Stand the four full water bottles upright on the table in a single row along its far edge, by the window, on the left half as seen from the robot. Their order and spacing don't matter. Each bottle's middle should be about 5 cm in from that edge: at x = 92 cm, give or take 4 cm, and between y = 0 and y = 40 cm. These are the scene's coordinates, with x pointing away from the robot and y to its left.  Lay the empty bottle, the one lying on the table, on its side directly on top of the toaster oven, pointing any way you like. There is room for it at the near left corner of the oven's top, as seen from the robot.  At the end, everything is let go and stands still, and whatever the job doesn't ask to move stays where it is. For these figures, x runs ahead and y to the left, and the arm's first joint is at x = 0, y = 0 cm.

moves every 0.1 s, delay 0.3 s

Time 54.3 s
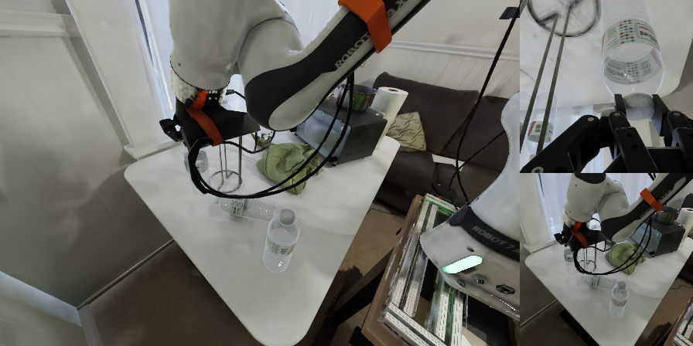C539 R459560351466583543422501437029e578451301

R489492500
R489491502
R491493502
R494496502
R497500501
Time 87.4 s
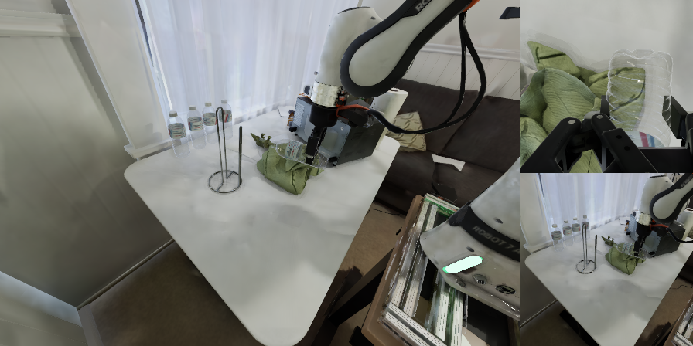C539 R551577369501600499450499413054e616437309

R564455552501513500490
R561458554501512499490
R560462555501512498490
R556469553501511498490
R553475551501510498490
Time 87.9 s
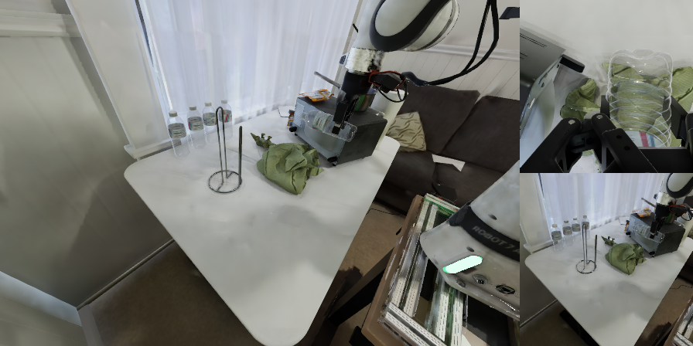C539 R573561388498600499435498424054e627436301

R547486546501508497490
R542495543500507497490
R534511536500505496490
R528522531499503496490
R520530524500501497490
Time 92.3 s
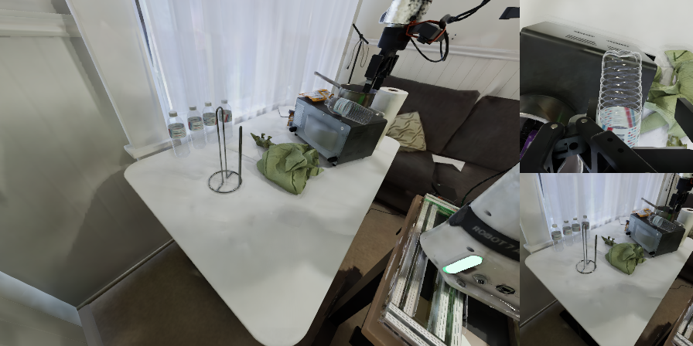C539 R597539409499600502423500436074e632436299

R496499502
R497499503
R498500503
R499500503
R500501502
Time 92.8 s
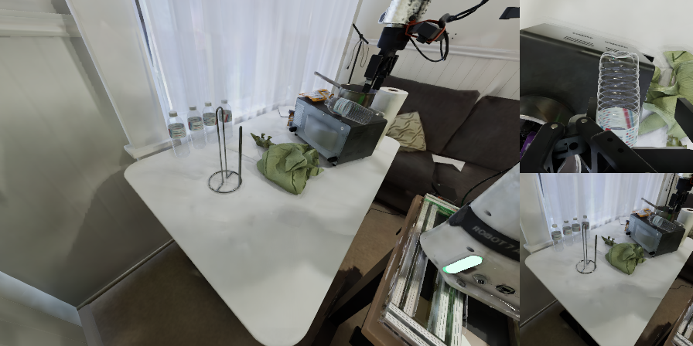C539 R596538408500600501423500436074e631436299

hold
hold
hold
hold
hold
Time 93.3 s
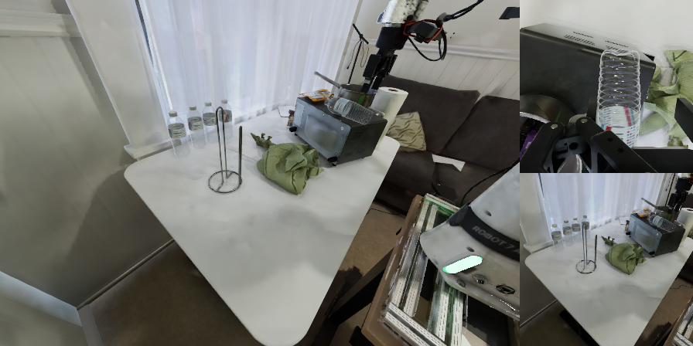C539 R596539409500600500423500437074e631436300

hold
hold
hold
hold
hold
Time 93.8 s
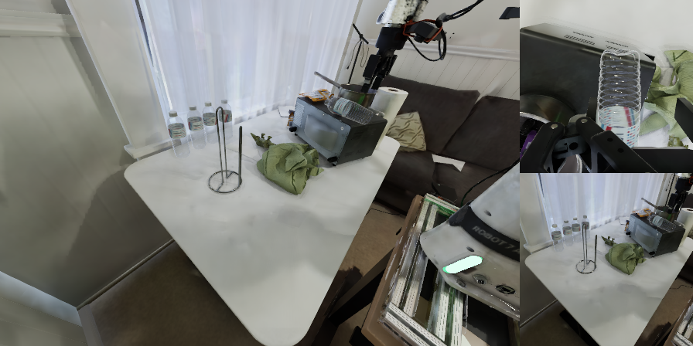C539 R596539409500600500423500437074e631436300

hold
hold
hold
hold
hold
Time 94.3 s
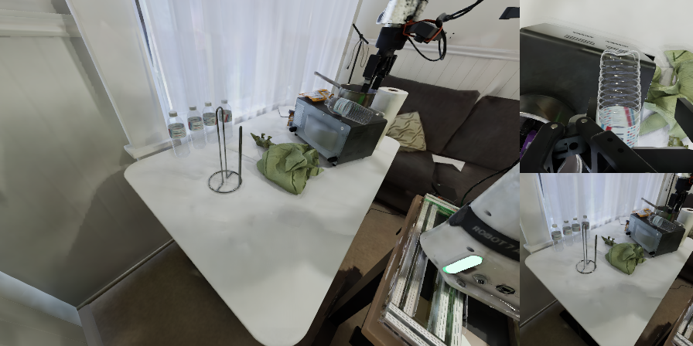C539 R596539409500600500423500437074e631436300

done
